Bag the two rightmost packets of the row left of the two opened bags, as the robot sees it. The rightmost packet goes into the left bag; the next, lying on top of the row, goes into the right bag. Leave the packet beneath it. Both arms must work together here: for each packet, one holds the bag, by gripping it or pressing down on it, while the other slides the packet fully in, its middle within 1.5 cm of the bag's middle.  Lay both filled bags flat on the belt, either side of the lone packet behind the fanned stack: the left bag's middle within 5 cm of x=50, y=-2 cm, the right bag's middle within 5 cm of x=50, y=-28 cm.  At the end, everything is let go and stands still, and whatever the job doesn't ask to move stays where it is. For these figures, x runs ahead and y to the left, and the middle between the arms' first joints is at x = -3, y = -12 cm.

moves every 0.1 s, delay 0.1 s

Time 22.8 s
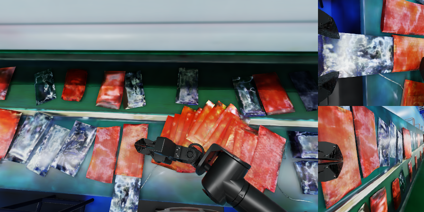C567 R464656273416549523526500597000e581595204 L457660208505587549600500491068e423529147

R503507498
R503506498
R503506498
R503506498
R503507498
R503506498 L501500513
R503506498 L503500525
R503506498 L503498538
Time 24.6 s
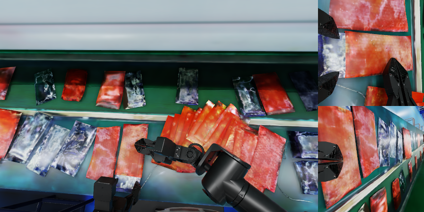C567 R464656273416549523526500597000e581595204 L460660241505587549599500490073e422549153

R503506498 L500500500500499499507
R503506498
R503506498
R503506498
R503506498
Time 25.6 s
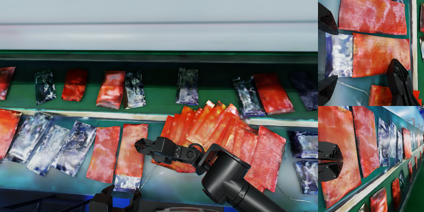C567 R464656273416549523526500597000e581595204 L459660235505581559600500491083e423544150

R503506498 L501502484505499499480
R503506498 L501499493506500499463
R503506498 L500498494506500499473
R503506498 L501500503503500499479
R503506498 L503501513501500499491e495509505
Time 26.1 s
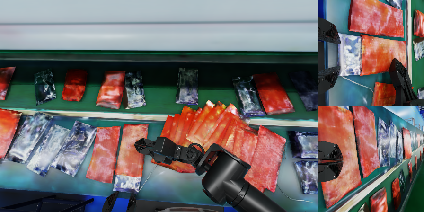C567 R464656273416549523526500597000e581595204 L459660230505574567600500492046e425541148

R503506498 L503499523e493512507
R503506498 L504498523
R503506498 L503499519
R503507498 L502499516
R503506498 L500499514
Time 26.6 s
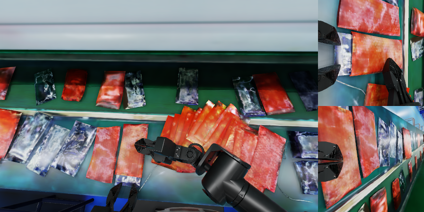C567 R464656273416549523526500597000e581595204 L460660237506574568600499493040e424545150

R503506498 L500499512
R503506498 L500499510
R503506498 L500500508
R503506498 L499500506
R503506498 L499500506
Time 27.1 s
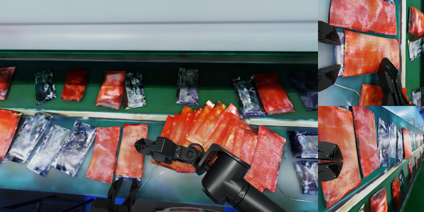C567 R464656273416549523526500597000e581595204 L460660242506573568600499493040e424547151

R503506498 L499500507
R503506498 L499500508
R503506498 L499500506
R503506498 L499500503
R503506498
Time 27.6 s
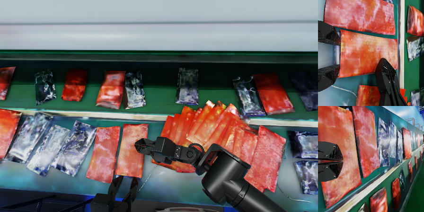C567 R464656273416549523526500597000e581595204 L461660244506573568600499493040e424549151

R503506498
R503506498
R503506498
R503506498
R503506498
R503506498
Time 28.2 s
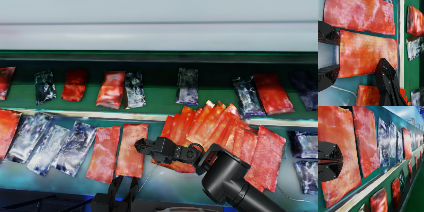C567 R464656273416549523526500597000e581595204 L460660244506573568600499492040e423548152

R503506498
R503506498 L497491494
R503506498 L494483488
R503496498 L479476495
R503485498 L465475503499501501500
R492480497e504499503 L459483509498504502509
R480478498e497501507 L462493506496505502509
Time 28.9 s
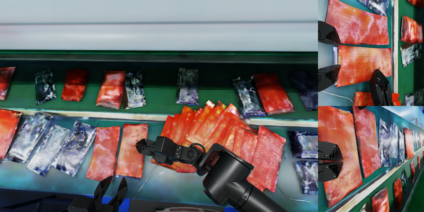C567 R465654272417551522527501596000e581595204 L451652244506574567600499492041e417539151

R477481496 L464497506497505502507e485486507
R470486496 L465499506497505501513e487489506
R463492496 L463502505495504502512
R462496494 L463503505495505503509
R464498495e478502514 L464502506496505502514
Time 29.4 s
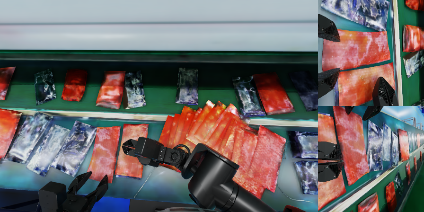C567 R452649270417551522526501596000e575596206 L433651247510579561599500484058e408532156

R464499495e479501516 L462503505495505502511
R464499495 L462503504495505502508
R475505495 L462503505496505502513
R486512498 L461504504496505502511e490498510
R493516500e497499514 L463504504495505502509e490500510
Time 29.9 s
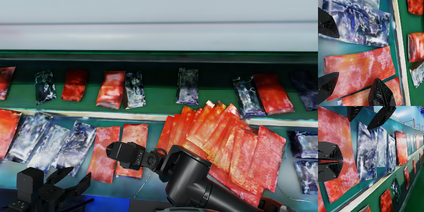C567 R438651268416550522526501597000e564596211 L416652249514583554597500475074e400530162

R495513500e501499515 L466506509496503502509
R498510500 L472507513498503502506
R500509500 L477507511
R499506499 L482506507
R501507499e503499510 L487505505499501500500
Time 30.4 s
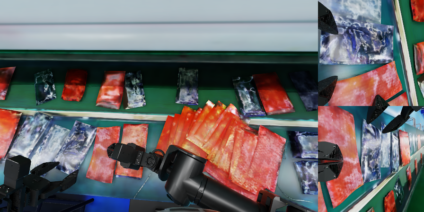C567 R436656268416550523526500597000e564596215 L402655253515586549595500470085e396532168

R502506499e505499512 L491505505
R503506499 L492504506
R503506499 L494505504
R503506499 L496505502
R503506498 L498505501
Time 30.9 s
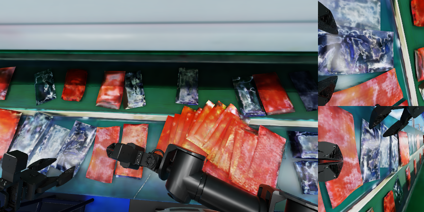C567 R436656268416549522526500597000e565595219 L397657257515586548595501469085e394534171

R503506498e505499510 L498504501
R503506499e506498512 L498504502
R503506498 L498504502
R503506499 L499503501
R503506499 L501502499
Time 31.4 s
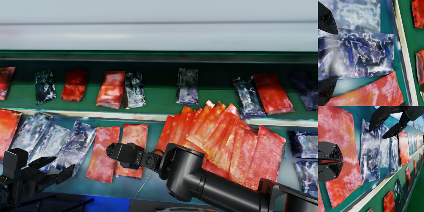C567 R435656268416549523526500597000e566595221 L395659258515586548595501469085e393535173

R503506498 L501501498
R503506498 L502501498
R503506499 L502501498
R503506499 L501501498
R503506498 L501501498
R503506498 L501501498
R503506499
R503506499
R503506498
R503506498 L496505497
R503506499 L492509495
R503506499 L494509496
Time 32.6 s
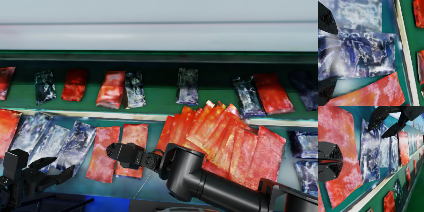C567 R435656268416549523526500597000e566595221 L395660257516586548595500469085e393536173

R503506498 L498507500
R503506498 L501503502500501500460
R503506499 L500501502500501500460
R503506499 L500500502500501500460
R503506498 L500500501500500500460
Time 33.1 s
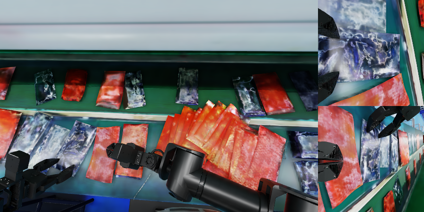C567 R435656268416549523526500597000e566595221 L394662256516587547595500469069e393537174

R503506498 L500500501500500500460
R503506499 L500499501500500500460
R503506499 L499490497
R503506498 L498481494
R503506498 L496476491
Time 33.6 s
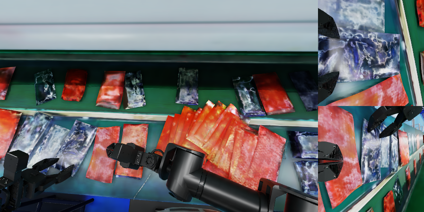C567 R435656268416549523526500597000e566595221 L394660256516587547595500468069e393536173

R503506499 L495476489
R503506499 L495485492
R503506498 L496494496
R503506498 L499499498
R503506499 L499499498
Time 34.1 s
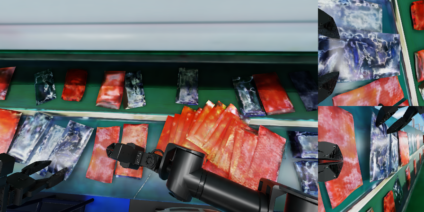C567 R435656268416549523526500597000e566595221 L393653254516587547595500468069e394529170

R503506499 L499499498
R503506498 L499499498
R503506498
R503506499
R503506499
R503506498
R503506498
R503506499 L500500487500499500490
R503506499 L501501473500498500490
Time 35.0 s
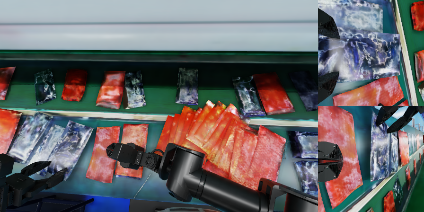C567 R435656268416549523526500597000e566595221 L393653253516587547595500468069e394529169

R503506498 L503502462499497500490
R503506498 L504502460499497500490
R503506499 L504501461500497500490
R503506499 L504502461500496500490
R503506498 L504502459499496499490
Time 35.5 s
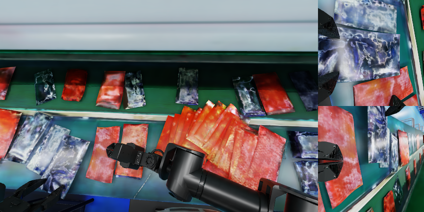C567 R435656268416549523526500597000e566595221 L394652236513586549596501473069e402524160

R503506498 L504502459499496499490
R503506499 L502502474e516498487
R503506499 L506502474499498500490e518498487
R503506498 L508501472500497500490
R503506498 L511502463500495499490
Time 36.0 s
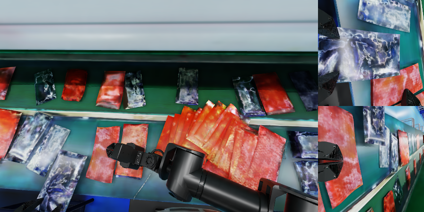C567 R435656268416549523526500597000e566595221 L395653223511586549597501477069e410521153

R503506499 L516503462499495500490
R503506499 L521503465499495500490
R503506498 L524502468500495499490
R503506498 L529503474500495499490
R503506499 L533504478499494499490
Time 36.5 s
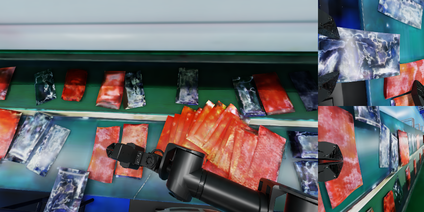C567 R435656268416549523526500597000e566595221 L404653205506586550599501486069e422518147

R503506499 L537503484500494499490e507493497
R503506498 L536505487500496499490e501495500
R503506498 L536507488499498498490
R503506499 L529506494
R503506499 L523505496501498499490e495503502
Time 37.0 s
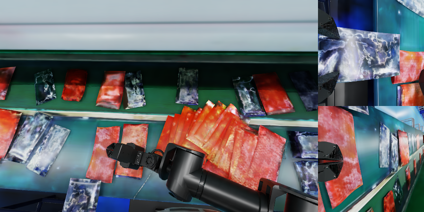C567 R435656268416549523526500597000e566595221 L419656198502587549600501494069e426516145

R503506498 L516504499e489503504
R503506498 L516507498
R503506499 L512507500
R503506499 L510506501e490506504
R503506498 L508506500e488505505
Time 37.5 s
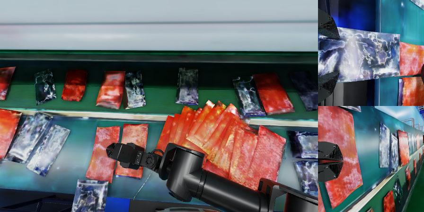C567 R435656268416549523526500597000e566595221 L426658197502586550600500496069e426518145

R503506498 L509505500
R503506499 L508504501
R503506499 L507504501
R503506498 L506505501
R503506498 L505504500e492504504
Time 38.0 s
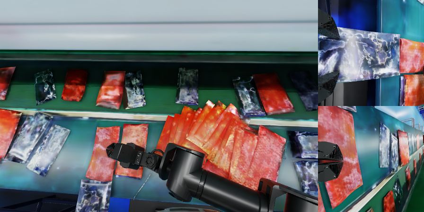C567 R435656268416549523526500597000e566595221 L429660197502586550600500496069e423520146

R503506499 L503502500e492502504
R503506499 L504501500
R503506498 L502501501
R503506498 L502501501
R503506499 L502501501
R503506499 L502501501
R503506498
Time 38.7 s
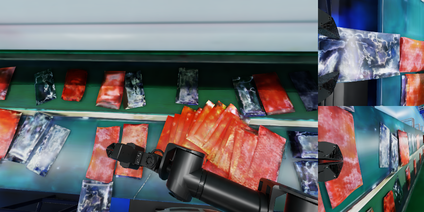C567 R435656268416549523526500597000e566595221 L429660197502587550600500496069e422521147

R503506498
R503506499
R503506499
R503506498 L500500502
R503506498 L500500505
R503506499 L499500506
R503506499 L499499507
R503506498 L498500507
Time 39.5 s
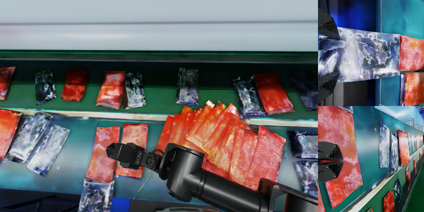C567 R435656268416549523526500597000e566595221 L430661198503587550600500495069e421521147

R503506498 L498500507
R503506499 L498500507
R503506499 L499499508
R503506498 L499499508
R503506498 L499499507
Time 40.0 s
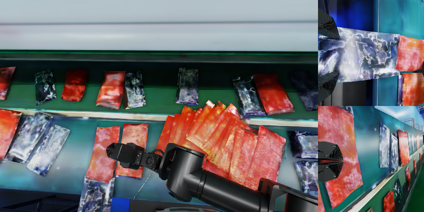C567 R435656268416549523526500597000e566595221 L430661201502587550600500495069e421521147

R503506498 L498500507
R503506498 L498499509
R503506498 L500500500500500500490
R503506498 L500500500
R503506498
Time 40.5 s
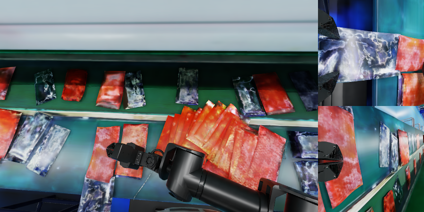C567 R436656268416549523526500596000e566595221 L430661201503587549600500495069e420522148

R503506498
R503506498
R503506498 L499500498
R503506498 L499499495
R503506498 L498499494
R503506498 L498500492
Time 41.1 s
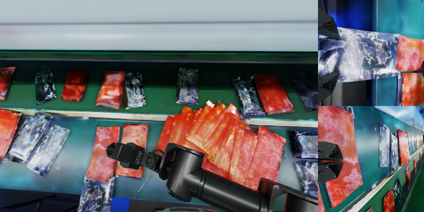C567 R436656268416549523526500596000e566595221 L430661201503587550600500495069e420522148

R503506498 L498500491
R503506498 L498499491
R503506498 L499499493
R503506498 L499500495
R503506498 L500500496
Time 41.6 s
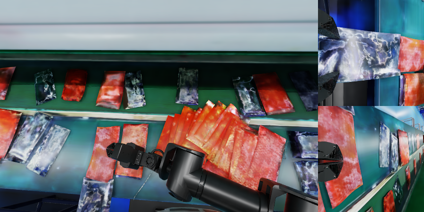C567 R436656268416549523526500596000e566595221 L429661199503587550600500495069e420521147

R503506498 L500499497
R503506498 L500499497
R503506498 L500499497
R503506498
R503506498
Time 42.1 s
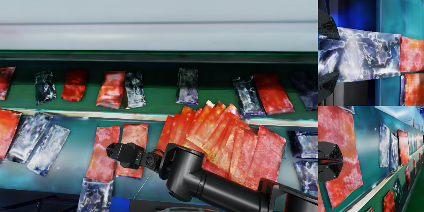C567 R436656268416549523526500596000e566595221 L429661198503587550600500495069e421521147

R503506498
R503506498
R503506498
R503506498 L500500503
R503506498 L500499505
R503506498 L499499506
R503506498 L498500505
R503506498 L498500505
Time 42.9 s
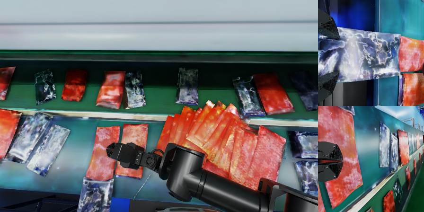C567 R436656268416549523526500596000e566595221 L430660199503587550600499496069e421521147

R503506498 L498500506
R503506498 L498500508
R503506498 L498501507
R503506498 L498501507
R503506498 L499500508
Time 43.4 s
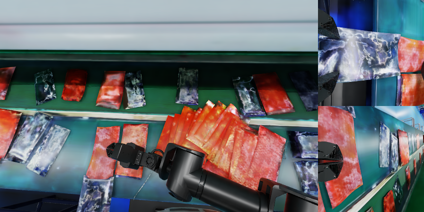C567 R436656268416549523526500596000e566595221 L430660201502587549600500496069e420521147

R503506498 L499500509
R503506498 L499500509
R503506497 L500500500500500500490
R503506497
R503506497
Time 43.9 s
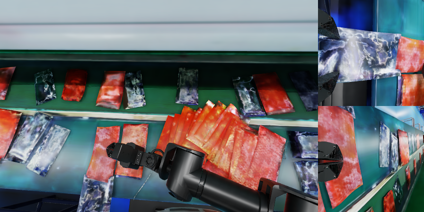C567 R436656268416549523526500596000e566595222 L430660201502588548600500496069e420521148

R503506497
R503506497
R503506497 L499501500
R503506497 L498502498501501500490
R503506497 L498504496
R503506497 L498505494501501500490
R503506497 L500503496
R503506497 L500502497
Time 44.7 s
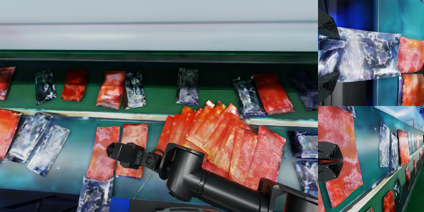C567 R436656268416549523526500596000e566595222 L429661200503587550600500495069e420522148

R503506497
R503506497
R503506497
R503506497
R503506497
R503506497
R503506497
R503506497 L500500502
R503506497 L500500504
